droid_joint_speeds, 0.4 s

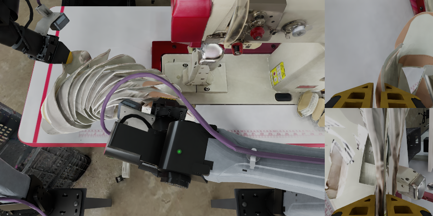R joints 76 93 75 -54 50 -13, 207 -11 203, 79 1 -61, 60 -18 78, 5. L joints 5 106 88 -66 33 26, 371 255 152, 14 -53 -84, -42 -80 43, 3. Camera 4 -5 697, 37 0 -93, 0 -100 0

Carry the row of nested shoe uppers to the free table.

[-0.09, 0.33, 0.35, 0.17, -0.09, -0.25, 1.00, 0.30, 0.19, 0.26, -0.19, 0.00, 0.22, 1.00]
